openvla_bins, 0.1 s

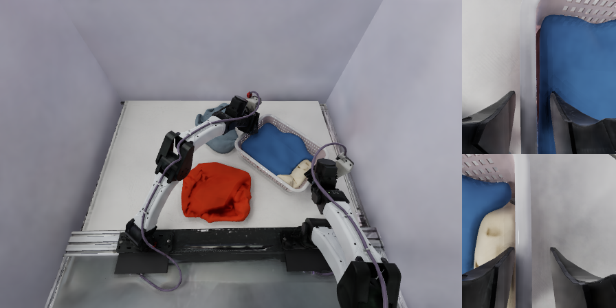R 355 82 860, 43 -31 85, 71 69 -11, 38. L 105 -121 976, 64 -9 76, 71 43 -56, 38. Camera 858, 2 -52 -85

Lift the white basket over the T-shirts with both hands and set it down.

128 128 128 128 128 128 108 128 128 128 128 128 128 110
